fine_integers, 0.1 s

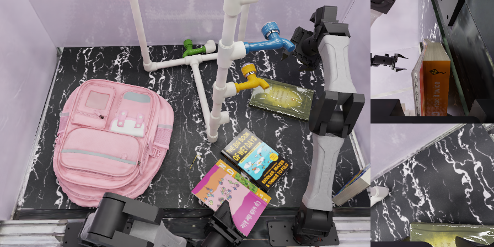R 555 -342 120, 52 10 -85, -37 -87 -33, 71. L 70 -71 55, 76 -61 -25, -14 22 -97, 30. Camera -175 17 953, 51 2 -86, 0 -100 -3
55505,-34164,12009,-27374,6728,-7294,7112,7026,-7131,5453,-8301,19361,-14460,3033

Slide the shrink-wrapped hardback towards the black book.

56442,-37433,6636,-30442,6693,-7367,7142,7282,-7163,6787,-9019,18475,-15018,0
